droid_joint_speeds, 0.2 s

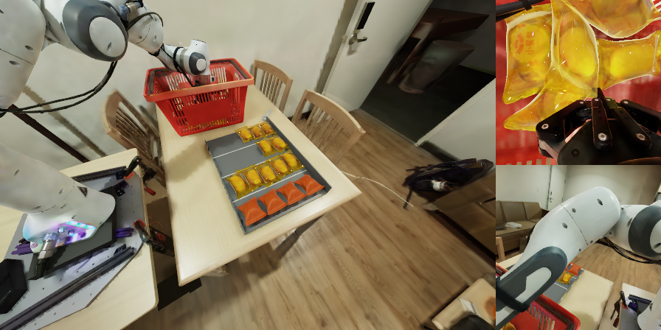R joints 29 57 11 -74 -8 116 -43, 535 415 38, -21 -12 -97, -97 10 20, 2. Camera 385 -421 575, 29 53 -80, 88 -48 -1

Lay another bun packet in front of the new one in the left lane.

[-0.01, 0.23, -0.03, 0.45, 0.00, -0.21, -0.09, 0.97]
